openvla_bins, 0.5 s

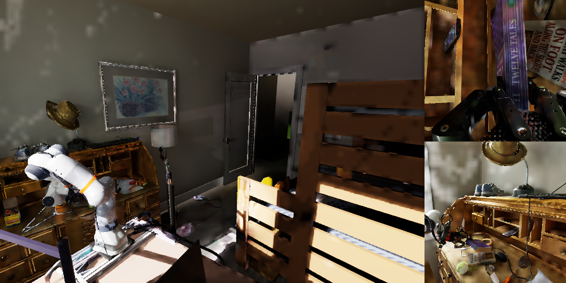R -1150 444 1637, -23 12 97, 26 96 -6, 30. Camera 919, 0 -97 -23

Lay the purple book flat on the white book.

137 153 139 124 130 128 0
